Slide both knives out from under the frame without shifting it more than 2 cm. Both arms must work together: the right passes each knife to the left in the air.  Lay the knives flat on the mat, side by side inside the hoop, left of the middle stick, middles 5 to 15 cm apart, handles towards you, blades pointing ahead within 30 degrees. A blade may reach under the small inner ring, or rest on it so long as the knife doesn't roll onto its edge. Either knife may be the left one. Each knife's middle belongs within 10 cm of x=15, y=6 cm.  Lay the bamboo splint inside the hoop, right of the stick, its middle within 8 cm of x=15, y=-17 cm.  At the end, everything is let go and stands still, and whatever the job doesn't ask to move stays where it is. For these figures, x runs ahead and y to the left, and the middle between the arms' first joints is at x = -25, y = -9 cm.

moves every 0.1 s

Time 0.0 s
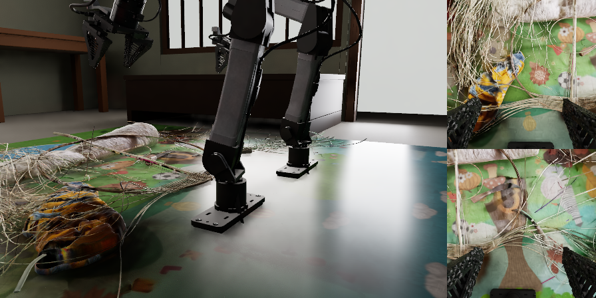C511 R499498562459588523552503585094 L434496452458587525551500586094

R495505500499502500494
R490510500498505499494
R480519501495509498491
R471526503494514498494
R473525507495515499500
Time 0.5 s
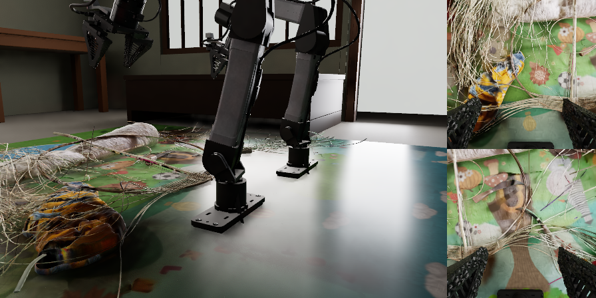C511 R494504560463591519556506583084 L434496452458587525551500586094

R472526509495518499493
R471524510496519500493
R469525508496519499500
R467529508495520498493
R467530508495521498493
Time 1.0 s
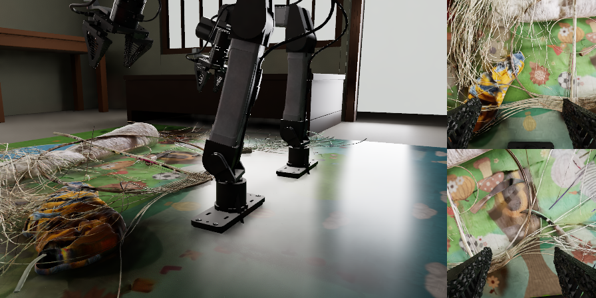C511 R483515560470594517570510571073 L434496452458587525551500586094

R469528508495520499500
R468527507495521499494
R467527507495521499494
R467525507496520499500
R465522508496520500493
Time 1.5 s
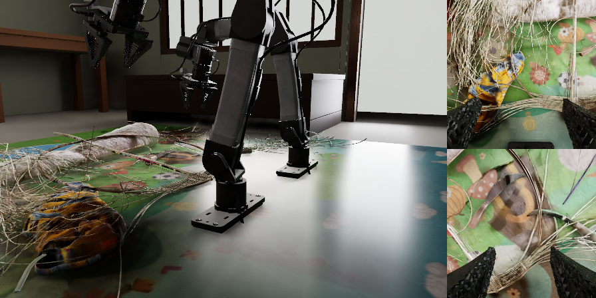C511 R472529561480597512584511554065 L434496452458587525551500586094

R464520508497520501493
R465519507497519501500
R465522506496519500494
R464524506496520499494
R465523505496519499500
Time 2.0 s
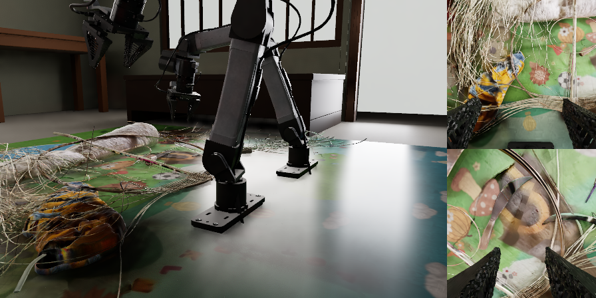C511 R459540562484598509593512535055 L434496452458587525551500586094

R466525503495519499493
R467526502494519498493
R469525502494519498500
R473524499493517497500
R480521496493515497500
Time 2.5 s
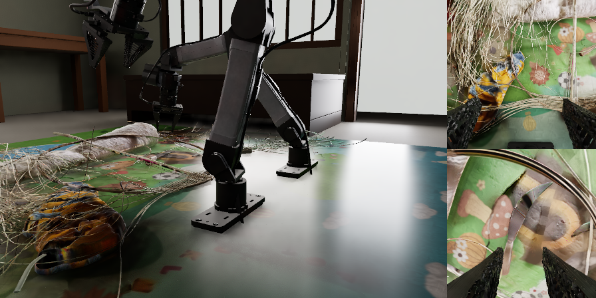C511 R445550565485599508598513515048 L434496452458587525551500586094

R486517493493512496500
R491515492493510496500
R494513492493508495500
R498512491494507495500
R499511491494506495500
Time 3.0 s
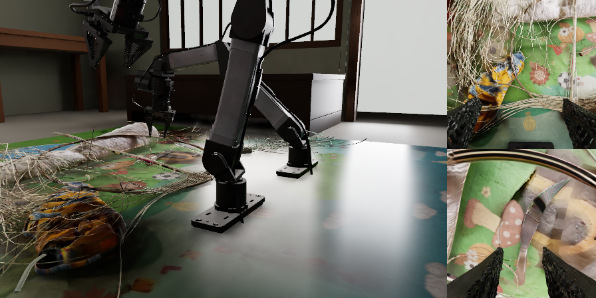C511 R439554566486599505599514504048 L434496452458587525551500586094

R501511491495505495500
R499510491495505495500
R499511491495505495500
R500511491495504495500
R503510491495503495500
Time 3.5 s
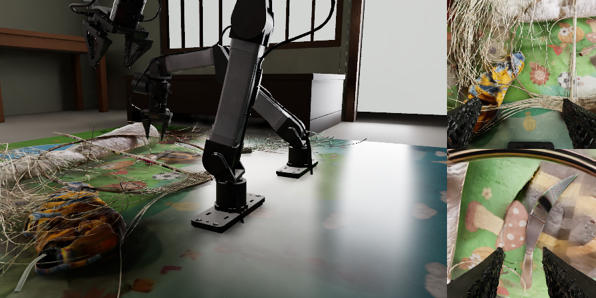C511 R437556566486599504599514500048 L434496452458587525551500586094

R505508491496502495500
R505506492496502495500
R505505492496501495500
R505506492496501495500
R506507491496501495500
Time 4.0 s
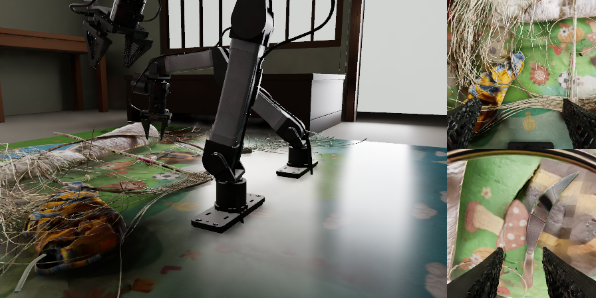C511 R436557565488599502599512499048 L434496452458587525551500586094

R506506492497501496500
R504504494498501497500
R502501497
hold
hold
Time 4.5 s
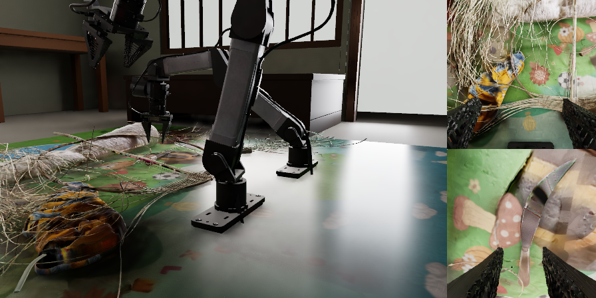C511 R438558563492600500600508497048 L434496452458587525551500586094

R499499502
R499499502
hold
hold
hold
R501506501500500499493
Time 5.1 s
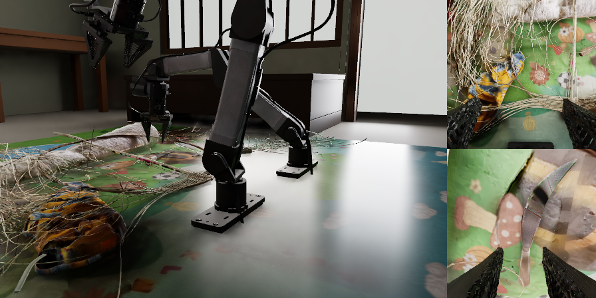C511 R438558563491600500600509497047 L434496452458587525551500586094

R502512501499500498493
R504521501498501497494
R505527501497501496500
R506528500497501496500
R503523501498501497500
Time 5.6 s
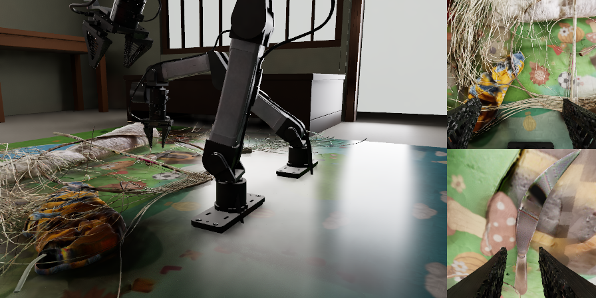C511 R439564562496600498600504497040 L434496452458587525551500586094

R501520502
R500518502499501499500
R500517503
R500517502499501498500
R501518503
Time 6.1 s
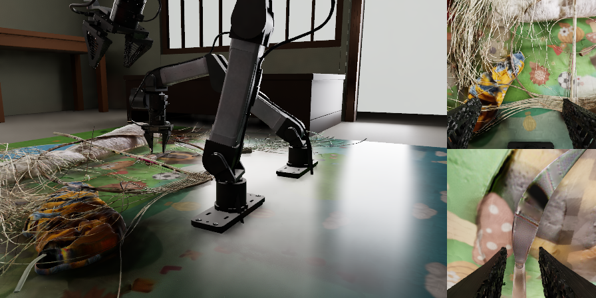C511 R440569562498600496600501497040 L434496452458587525551500586094

R500517503
R499510503
R498506504
R498507504
R499507503
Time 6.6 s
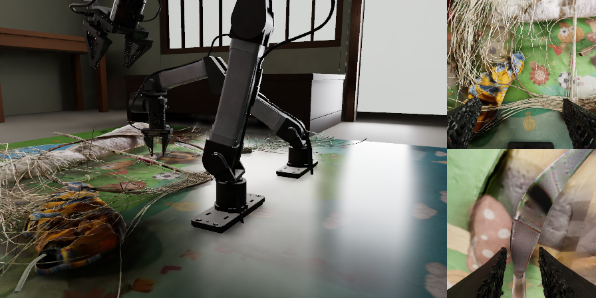C511 R440571562499600496600501497040 L434496452458587525551500586094

R500507503
R501507502
R501507502
R501507502
R501506503
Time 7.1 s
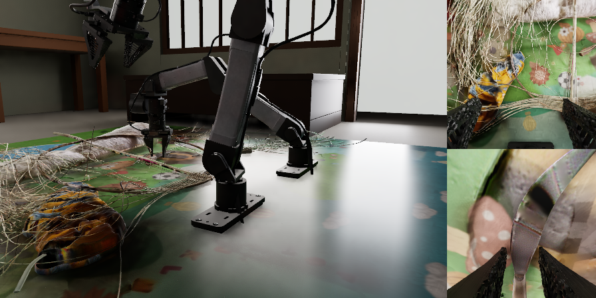C511 R439572562499600496600501497040 L434496452458587525551500586094

R501504502
R501504502
R501502502
R501499502
R500499502499500500477
R500499502499500500477
R500499503499500500488
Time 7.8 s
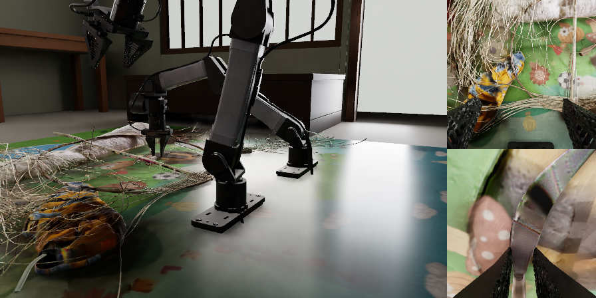C511 R439572562499600496600501497026 L434496452458587525551500586094

R500499503500500500492
R501499503500500500492
R501500503500500500492
R504499500500498500490
R507499498500496499490
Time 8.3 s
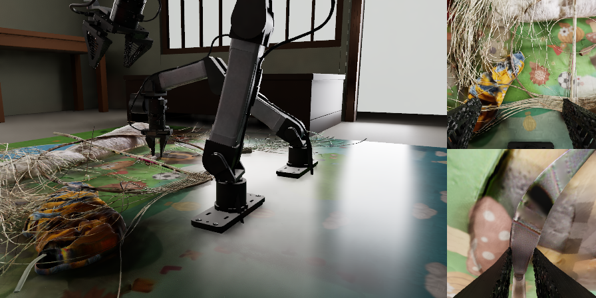C511 R439572562499600496600501497026 L434496452458587525551500586094

R514499491499491499490
R521499486499486498490
R525499479499482497490
R522499477499481497490
R518499478499483497490
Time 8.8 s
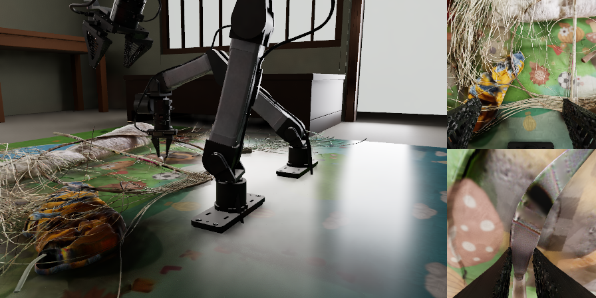C511 R445572560500600495600501509026 L434496452458587525551500586094

R516498477499484498490
R514498476499485498490
R513498475499485497490
R511498476500487498490
R510498477500488498490
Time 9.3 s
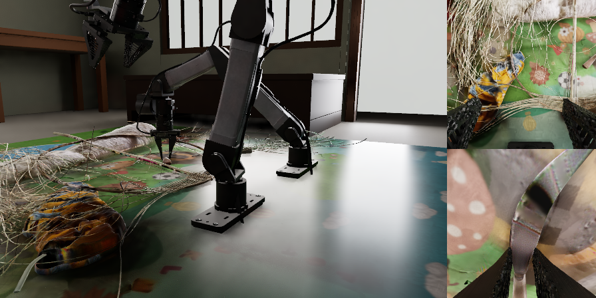C511 R448572556501600495598500520026 L434496452458587525551500586094

R510498476499488498490
R510498477499488498490
R509498479499489498490
R508498481499491499490
R507498482499493499490
